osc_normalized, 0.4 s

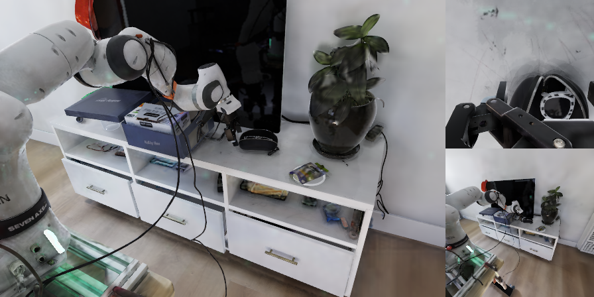R 791 -106 41, 20 -22 -96, 95 29 13, 87. Camera -187 -624 700, 72 44 -54, 48 -87 -7

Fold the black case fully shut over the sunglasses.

[0.007, -0.006, -0.035, 0.000, 0.000, 0.000, -1.00]
